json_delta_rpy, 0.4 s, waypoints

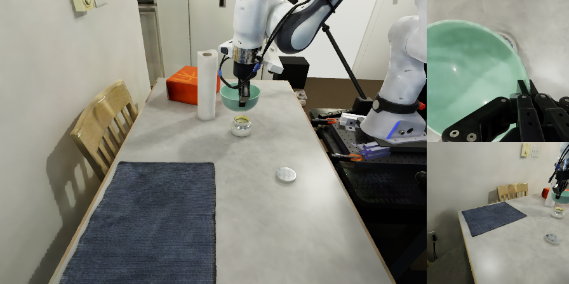R 541 27 161, -2 -17 -98, -4 98 -17, 4. Camera 633 808 568, 1 -80 -60, -100 -2 1

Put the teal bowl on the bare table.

{"arm": {"position": {"x": -63.5, "y": -110.3, "z": 1.5}, "rotation": {"roll": 0.4, "pitch": -1.3, "yaw": -10.5}, "grip": 0.00}}
